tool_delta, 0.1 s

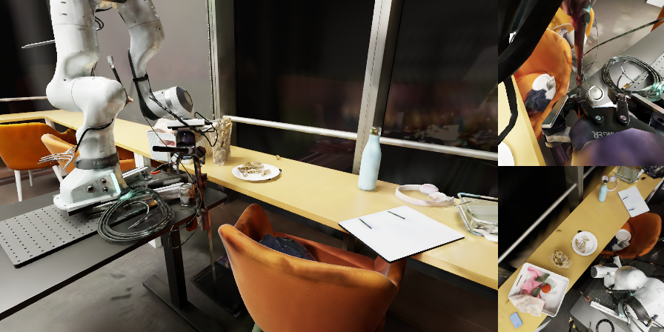R -225 348 893, 16 70 -70, -97 0 -23, 68. Camera 466, 0 34 94, 100 1 0

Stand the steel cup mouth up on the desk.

R500498499500500500499
